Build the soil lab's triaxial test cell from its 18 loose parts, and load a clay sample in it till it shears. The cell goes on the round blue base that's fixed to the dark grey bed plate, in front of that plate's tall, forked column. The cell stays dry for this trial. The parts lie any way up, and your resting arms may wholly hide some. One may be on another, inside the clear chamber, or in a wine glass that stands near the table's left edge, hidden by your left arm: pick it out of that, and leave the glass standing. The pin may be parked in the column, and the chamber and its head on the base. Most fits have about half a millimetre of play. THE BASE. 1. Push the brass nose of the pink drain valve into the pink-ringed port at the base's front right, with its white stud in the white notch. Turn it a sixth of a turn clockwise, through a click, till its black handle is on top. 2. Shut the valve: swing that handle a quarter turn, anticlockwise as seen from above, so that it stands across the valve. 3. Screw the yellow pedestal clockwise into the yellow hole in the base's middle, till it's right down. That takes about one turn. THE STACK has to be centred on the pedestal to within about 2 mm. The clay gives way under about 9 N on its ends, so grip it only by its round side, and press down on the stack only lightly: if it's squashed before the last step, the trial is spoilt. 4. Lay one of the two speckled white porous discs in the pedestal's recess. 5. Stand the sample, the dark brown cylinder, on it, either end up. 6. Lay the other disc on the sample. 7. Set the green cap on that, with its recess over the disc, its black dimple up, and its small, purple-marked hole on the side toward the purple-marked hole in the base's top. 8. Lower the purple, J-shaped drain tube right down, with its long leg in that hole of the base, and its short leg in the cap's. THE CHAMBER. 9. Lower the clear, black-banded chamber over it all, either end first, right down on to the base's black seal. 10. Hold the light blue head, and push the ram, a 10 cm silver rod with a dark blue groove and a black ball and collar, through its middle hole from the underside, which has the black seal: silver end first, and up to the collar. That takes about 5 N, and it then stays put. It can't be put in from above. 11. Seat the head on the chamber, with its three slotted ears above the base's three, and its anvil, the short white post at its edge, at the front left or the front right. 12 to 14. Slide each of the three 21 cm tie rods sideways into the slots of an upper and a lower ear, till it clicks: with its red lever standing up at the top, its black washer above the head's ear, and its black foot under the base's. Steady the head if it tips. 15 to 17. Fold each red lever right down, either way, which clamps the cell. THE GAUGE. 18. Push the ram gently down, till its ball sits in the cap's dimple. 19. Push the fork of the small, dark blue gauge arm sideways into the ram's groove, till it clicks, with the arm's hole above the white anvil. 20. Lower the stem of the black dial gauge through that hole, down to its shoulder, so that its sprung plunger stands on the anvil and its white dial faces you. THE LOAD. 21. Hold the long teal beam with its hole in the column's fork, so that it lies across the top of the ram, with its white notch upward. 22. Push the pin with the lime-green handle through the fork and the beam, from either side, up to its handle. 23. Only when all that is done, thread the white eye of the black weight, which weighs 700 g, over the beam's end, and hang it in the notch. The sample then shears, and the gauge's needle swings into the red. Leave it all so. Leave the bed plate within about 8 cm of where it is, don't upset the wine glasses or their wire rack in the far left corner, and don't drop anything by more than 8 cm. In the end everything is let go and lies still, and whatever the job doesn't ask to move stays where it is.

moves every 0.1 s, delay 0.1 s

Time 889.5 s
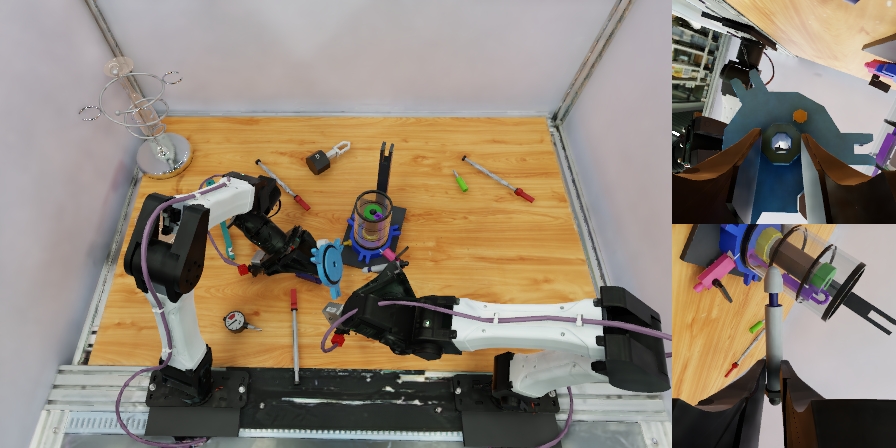C559 R522701343481556581461420546011 L490716349569558457529533590026

R482489505506503504490
R487483505505503506490
R489479505505503508490
R491478504506504508490
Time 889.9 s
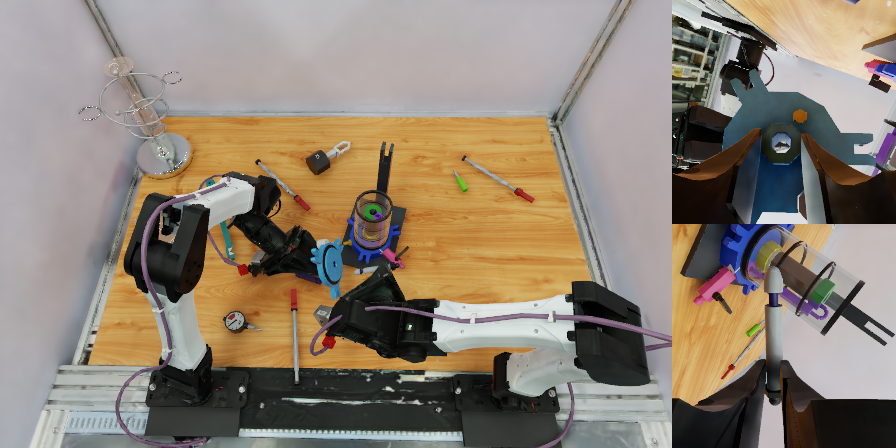C559 R519703343483556581459421546011 L490716349569558457529533590026

R492479504506504508490
R492479504505504508490
R493480505505504507490
R494481505505503507490
